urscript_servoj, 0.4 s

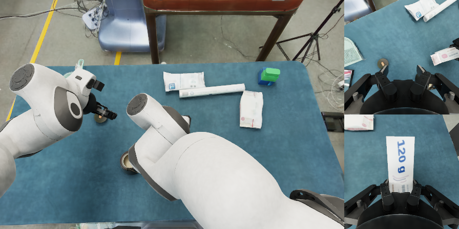R joints 41 20 -8 -126 -19 129 100, 435 -36 74, -6 -39 -92, -99 14 1, 56. L joints -10 1 13 -140 -26 147 6, 516 248 172, 17 -23 -96, -46 -88 13, 78. Camera 226 -13 864, 38 2 -92, 4 -100 -1
servoj([0.7121, 0.3465, -0.1415, -2.2060, -0.3248, 2.2436, 1.7377]) # right
rq_move(88) # right
servoj([-0.1724, 0.0124, 0.2251, -2.4421, -0.4587, 2.5727, 0.1087]) # left
rq_move(20) # left

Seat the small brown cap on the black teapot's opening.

servoj([0.7735, 0.4287, -0.1481, -2.0596, -0.3901, 2.0257, 1.8015]) # right
servoj([-0.1809, 0.2880, 0.3013, -2.2531, -0.2166, 2.5455, -0.4224]) # left
